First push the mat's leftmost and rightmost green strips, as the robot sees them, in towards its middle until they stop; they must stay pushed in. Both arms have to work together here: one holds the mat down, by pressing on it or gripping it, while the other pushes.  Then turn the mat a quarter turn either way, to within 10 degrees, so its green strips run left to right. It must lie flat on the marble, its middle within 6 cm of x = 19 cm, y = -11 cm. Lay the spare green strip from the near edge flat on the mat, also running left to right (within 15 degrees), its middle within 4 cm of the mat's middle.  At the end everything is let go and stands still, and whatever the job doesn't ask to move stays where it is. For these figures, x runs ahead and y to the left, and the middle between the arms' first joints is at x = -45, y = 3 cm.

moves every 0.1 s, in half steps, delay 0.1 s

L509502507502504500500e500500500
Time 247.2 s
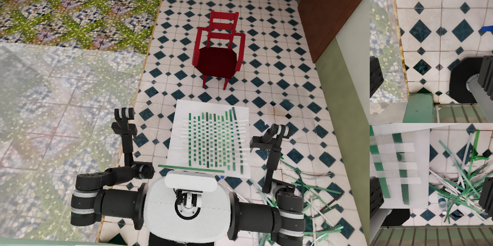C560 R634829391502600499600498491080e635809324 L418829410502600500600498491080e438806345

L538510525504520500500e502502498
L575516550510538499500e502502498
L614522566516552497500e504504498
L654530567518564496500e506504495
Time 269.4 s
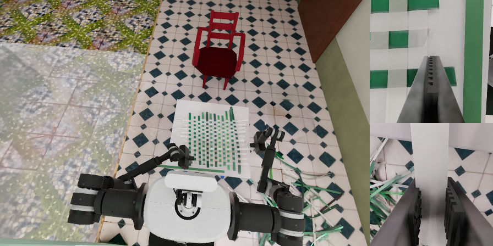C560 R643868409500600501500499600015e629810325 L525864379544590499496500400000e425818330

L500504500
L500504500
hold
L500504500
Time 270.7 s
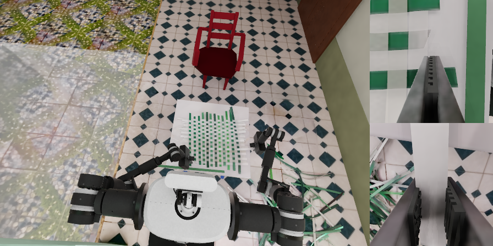C560 R643868409500600501500499600015e629810325 L526865379544590499496500400000e426818330

L510502499
L512502499
L514500501
L514500501
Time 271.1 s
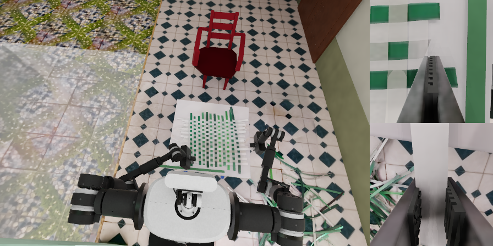C560 R643868409500600501500499600015e629810325 L528865379545590498496500400000e428818330

L510500501
L508498499
L506496499
L508492499
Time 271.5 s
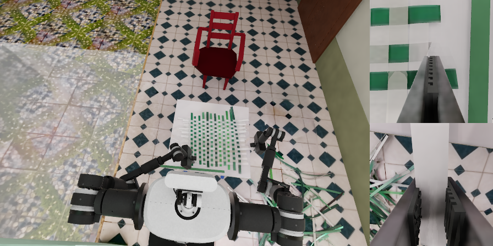C560 R644868410501600501500499600015e629810325 L529865380544590499496500400000e429818331

L506488499
L504484500
L482446498500500500540
L457412496500500500540
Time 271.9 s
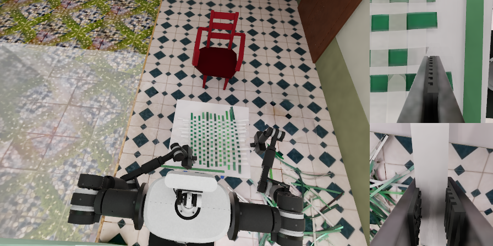C560 R644868409501600501500499600015e629810325 L529861379544590498496500400006e429817331

L472442500502500498532
L492484505502500498512
L500500500
hold
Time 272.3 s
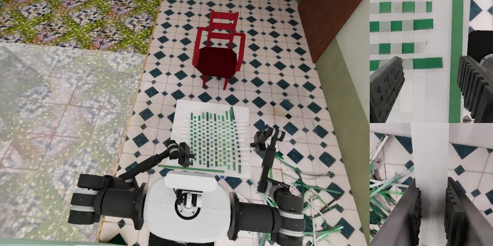C560 R644868409501600501500499600015e629810325 L525851378544590499496500400045e426817333

hold
L478512500498500500500e480504496
L417538497492502497500e424514483
L345560495487502493500e359520466
L293562494487502493500e315510452
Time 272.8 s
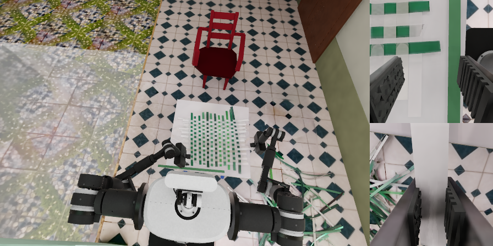C560 R644868409501600501500499600015e629810325 L515856378547588494494497400045e417818330

L283544495493502493500e307492449
L311520496499502494500e333478452
L373506495e391478469
L446502499e455488488
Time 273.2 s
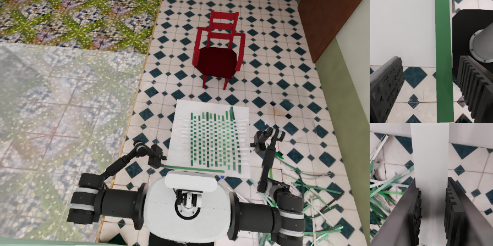C560 R644868409501600501500499600015e629810325 L477862377552585490491493401045e384818322

L486502499
hold
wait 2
L503508490
L504514480
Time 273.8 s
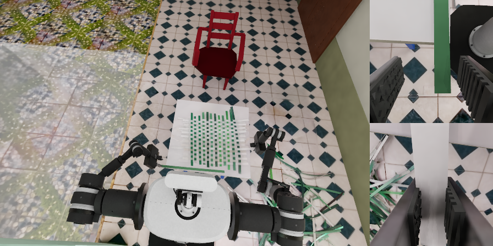C560 R644868409501600501500499600015e629810325 L473862376552585490492493401045e379816320

L502512482
L501514488
L501518492
L501520494
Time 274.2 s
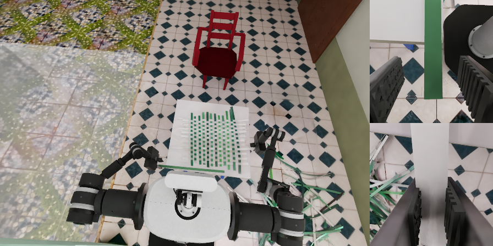C560 R644868409501600501500499600015e629810325 L473865374552585490492494401045e379817317

L500520498
L500512498500500500460
L500504498500500500460
L500500500500500500471
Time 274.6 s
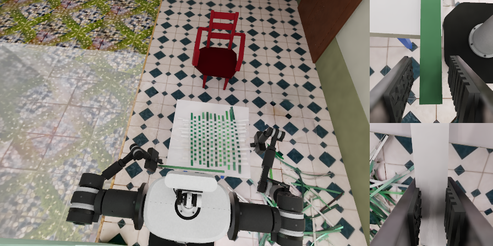C560 R644868409501600501500499600015e629810325 L473868373552585490492493401023e379818316

L500500500500500500485
L500500500500500500485
L500500500500500500485
L500486502
L500472504
L502452524e493486539
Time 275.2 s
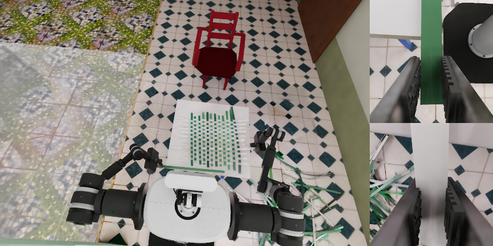C560 R644868409501600501500499600015e629810325 L473866373552585490492493401016e379817317

L503438540e497480556
L503432556
L505430560
L503456538
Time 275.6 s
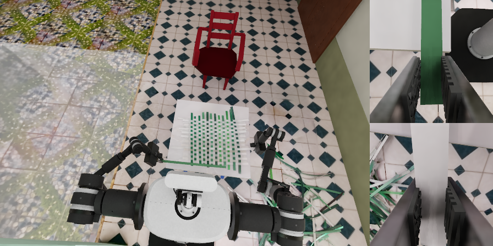C560 R644868409501600501500499600015e629810325 L474854380552585489491492401016e379814326

L503484516
hold
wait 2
L502502504e502500502
L508508519e511498511
